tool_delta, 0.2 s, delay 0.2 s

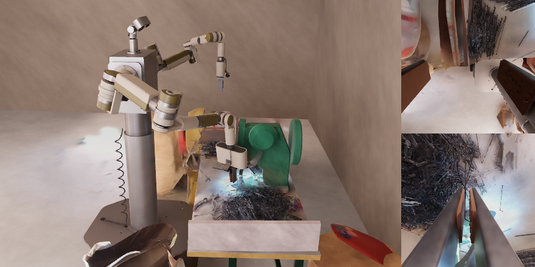R 150 792 1557, 10 99 11, -77 1 64, 5. L 120 519 2217, 0 100 1, -10 1 -99, 84. Camera 901, 0 34 94, 100 0 0

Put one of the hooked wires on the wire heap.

R489384513500510505496 L500500500500500500500
